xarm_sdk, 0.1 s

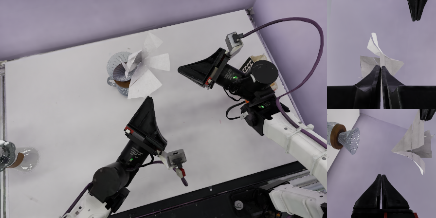R 397 -125 288, 73 68 1, -21 21 95, 0. L 312 -16 320, 61 -73 30, 32 -11 -94, 0. Camera 138 -3 781, 31 -8 -95, -25 -97 0
right.set_servo_cartesian([397.5, -125.2, 287.7, 89.4, 17.4, 133.0])
right.set_gripper_position(0)
left.set_servo_cartesian([312.4, -16.1, 320.5, -72.4, 9.5, -137.0])
left.set_gripper_position(3)

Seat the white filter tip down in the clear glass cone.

right.set_servo_cartesian([402.4, -99.4, 290.2, 81.4, 10.0, 147.9])
left.set_servo_cartesian([312.4, -16.0, 320.5, -72.4, 9.4, -137.0])
left.set_gripper_position(0)
